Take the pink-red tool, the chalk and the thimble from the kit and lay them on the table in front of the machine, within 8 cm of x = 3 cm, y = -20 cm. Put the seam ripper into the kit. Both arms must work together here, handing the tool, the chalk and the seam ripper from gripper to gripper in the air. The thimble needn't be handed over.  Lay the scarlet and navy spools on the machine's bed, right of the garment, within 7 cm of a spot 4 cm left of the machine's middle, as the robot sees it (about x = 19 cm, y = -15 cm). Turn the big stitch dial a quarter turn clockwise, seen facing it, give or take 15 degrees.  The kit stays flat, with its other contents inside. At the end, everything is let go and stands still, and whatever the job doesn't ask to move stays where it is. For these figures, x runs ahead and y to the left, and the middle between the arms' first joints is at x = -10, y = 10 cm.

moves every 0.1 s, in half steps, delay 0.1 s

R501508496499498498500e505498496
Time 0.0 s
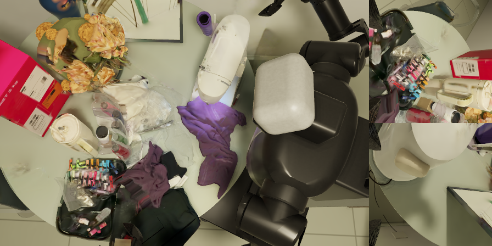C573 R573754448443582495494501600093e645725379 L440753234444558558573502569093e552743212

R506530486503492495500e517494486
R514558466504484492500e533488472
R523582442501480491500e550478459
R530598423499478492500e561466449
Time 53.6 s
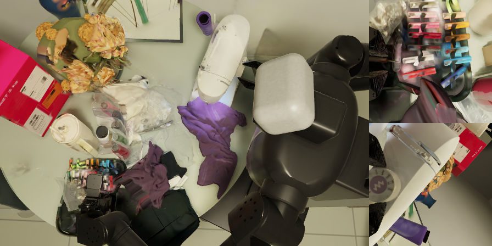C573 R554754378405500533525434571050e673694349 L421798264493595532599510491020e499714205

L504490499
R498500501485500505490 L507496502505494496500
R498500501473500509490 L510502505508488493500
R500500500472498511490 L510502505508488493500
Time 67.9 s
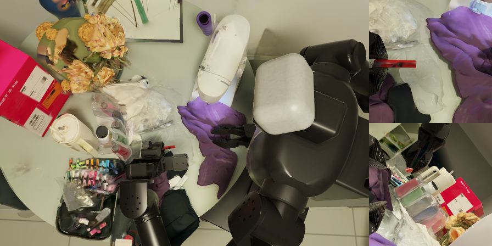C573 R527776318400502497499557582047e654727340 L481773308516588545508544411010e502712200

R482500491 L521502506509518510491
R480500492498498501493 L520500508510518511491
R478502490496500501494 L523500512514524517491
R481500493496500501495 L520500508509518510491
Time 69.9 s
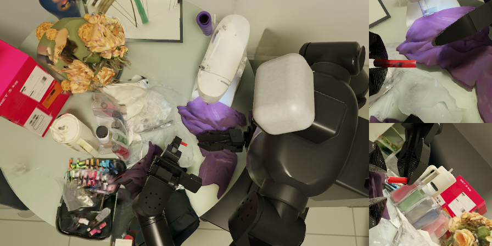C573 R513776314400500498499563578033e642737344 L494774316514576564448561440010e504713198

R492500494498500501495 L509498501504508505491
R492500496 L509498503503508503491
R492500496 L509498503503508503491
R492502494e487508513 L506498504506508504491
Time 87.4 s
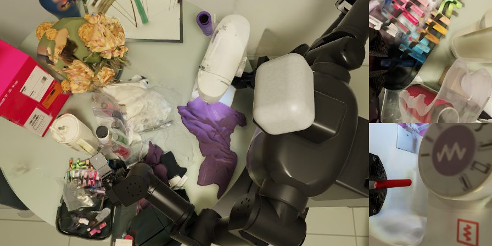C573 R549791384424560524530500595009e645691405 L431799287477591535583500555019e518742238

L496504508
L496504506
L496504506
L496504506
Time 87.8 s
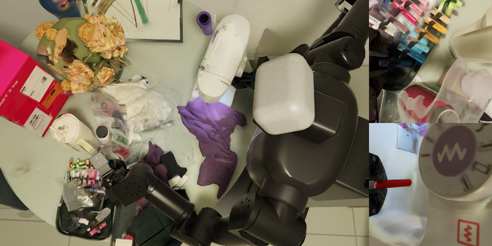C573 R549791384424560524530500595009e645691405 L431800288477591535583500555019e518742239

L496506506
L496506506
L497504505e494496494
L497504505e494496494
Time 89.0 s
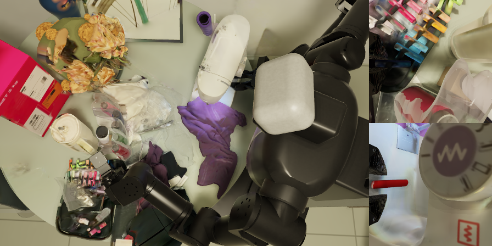C573 R549791384424560524530500595027e645691405 L430803289478591535584499555010e517742239

hold
hold
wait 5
R519476488499498503500 L506472492
R538452475497496505500 L512442484500502500491
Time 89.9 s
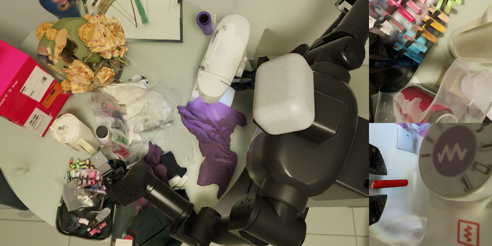C573 R550788384423559524530500595027e645689406 L431801289478591536583499555010e517742237

R542452449494486514500 L523426480498514501491
R539458431491478524500 L538428481498526501491
R540464435492480526500 L548432480499534503491
R537464438492480526500 L553436481499536503491
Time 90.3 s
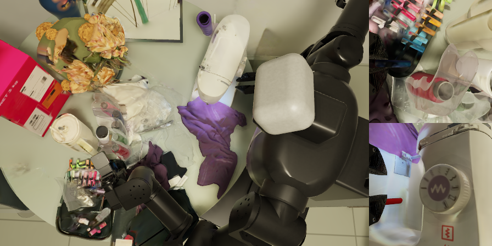C573 R556777371411545510516509598027e644686406 L438786286484590539591498541010e515738226

R533462441492480528500 L555436482499538503491
R532462441492480528500 L555436482499538503491
R523472459494486521500 L539452483498526501491
R515482474496490514500e526512471 L524468488498516501491
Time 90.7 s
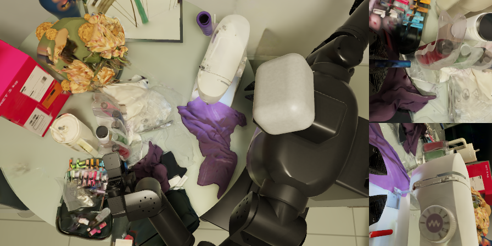C573 R562769359404528495500516599027e653689398 L449774283493590542598499518010e515734213

R501492477497496509500e524516469 L518484503498518501491
R491502480496502506500 L516494510499522503491e484474471
R486504477493502504500 L515498514500522500491e481470473
R488504481493502504500 L509496508499518503491
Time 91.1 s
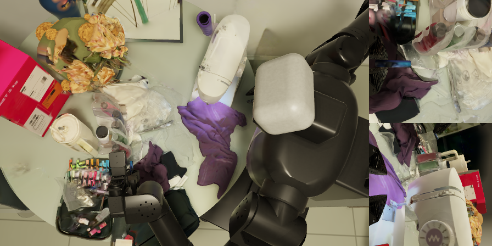C573 R561769354403523492497520598027e657693392 L453772285500590543600499503010e513730209

R489504480495502504500 L510498511499518503491
R487506479495502504500 L515500514498520501491
R486506475493502504500 L516498516499522498491e479476488
R488504481492502502500 L510498511500518500491e478472484
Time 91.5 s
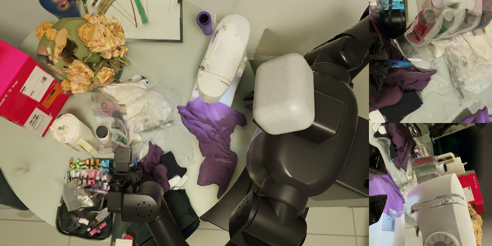C573 R559770349402520492497523597027e659697388 L456772288505590543600499491010e511728207

R489504480492502502500 L504498507497518503491
R489504478493502504500 L513500513498522501491
R488506476493502504500 L513500515500522500491
R488504481495502504500 L510500511498518501491
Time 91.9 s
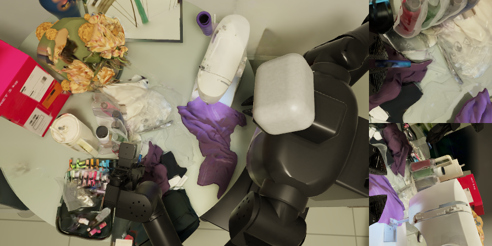C573 R557771344402517492497529596027e661702382 L459771292511590541597500474010e508724206

R488504481495502504500 L510498511498518501491e479476494
R488504476493502504500 L511498513500520500491e477474493
R486506475493502504500e507522464 L509498510499520503491
R488504481494502502500 L510500511498518501491
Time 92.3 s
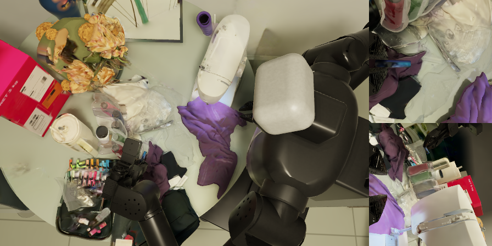C573 R554772339401513492497533594027e661707377 L462771295517590539592500460010e505721206

R488504483494504502500 L512500511499520503491
R485502480493502504500 L513500515501522504491
R484504478493502504500 L515500514501522502491e484482497
R487504485495502504500 L509500510501516502491e482478497
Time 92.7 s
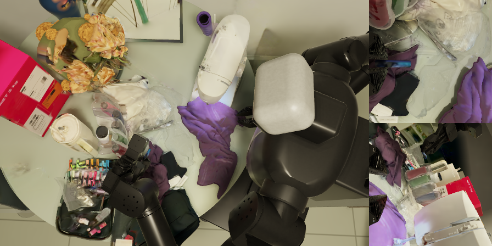C573 R552773335401511493497537593027e662711371 L466771298522590537584502446010e503720206

R486502483495502504500 L506500506500516506491
R484504482493502504500 L514502510502520506491
R482504478492502502500 L514500512502522506491
R487502485 L507500508502516506491
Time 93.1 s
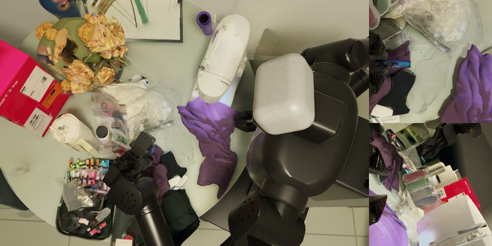C573 R549774330401509493497541591027e661715367 L469771300523591535576506435010e501718206

R485502486494502502500 L509500510502516508491
R482502483493502504500 L512502511505520509491e492484494
R479502481493502504500 L516502512505524509491e492484494
R486502490 L507502502500516506491
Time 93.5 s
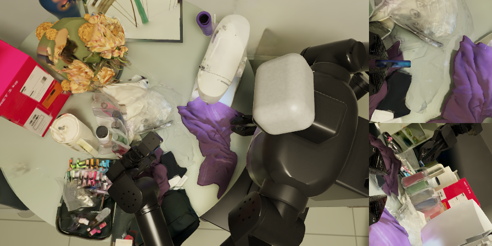C573 R545774327400507494497544590027e659718363 L472771303524591535565512425010e501717206

R484502490496502501500 L508502504502514508491
R481504485494502502500 L511500509506520511491
R478502484494502502500 L518502509506522511491
R479504486494502502500 L518504509506522511491
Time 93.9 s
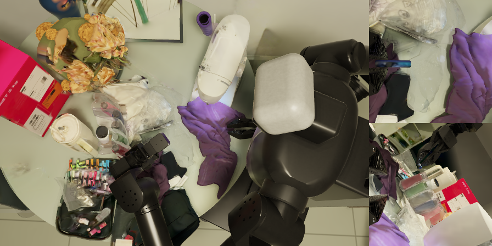C573 R542775324400505495498547588027e658722359 L474771305522591536554519418010e500716205

R477502486494502502500 L517506507508524512491
R479502488494500502500 L516506505508520512491
R477502488494500502500e492512475 L518506503506520513491
R475504489494502502500e491514473 L521504506509524514491
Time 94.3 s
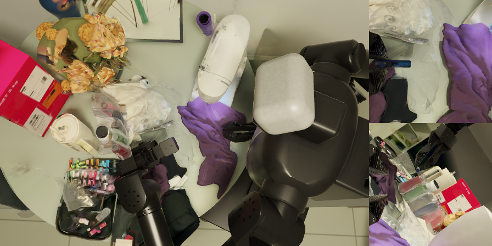C573 R537775320400504494497551586027e655725356 L478771307520590538538529412010e501715204

R478502497496504501500 L516504505508520512491
R477502495496502501500 L516506503509518514491
R474502492494502502500 L519506507512522517491
R479500492 L518506503508518512491
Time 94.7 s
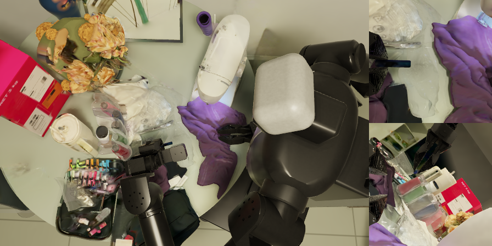C573 R533776319400502496498554584027e653727353 L482771310516589543520540410010e502714201

R479500494496500501500 L517506501508518512491
R475502493496500501500 L518506505512522517491
R477500495496502501500 L517506501509518514491
R478500497 L517506501511518513491
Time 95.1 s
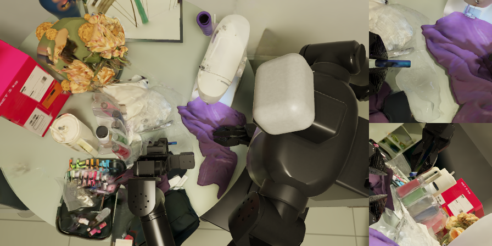C573 R528776317400501496498556583027e651730351 L485772311513587548503548412010e503713199

R475502495496502499500 L518506505514522517491
R480500498 L515506500508516512491
R480500496496500501500 L515506500508516512491
R477500495496500501500 L516504503511520515491
